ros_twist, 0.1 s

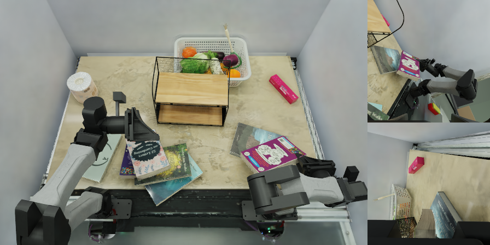R 170 -407 112, 91 -2 -41, -41 -14 -90, 21. L 174 101 265, 7 -100 -6, -45 -9 89, 69. Camera -154 8 959, 49 0 -87, 1 -100 0

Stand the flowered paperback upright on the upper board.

right_twist: {linear: {x: 0.109, y: 0.162, z: 0.096}, angular: {x: -0.01, y: -0.39, z: 0.60}}
right_gripper: {position: 0.000}
left_twist: {linear: {x: -0.004, y: 0.000, z: 0.000}, angular: {x: -0.01, y: 0.03, z: -0.02}}
left_gripper: {position: 0.070}
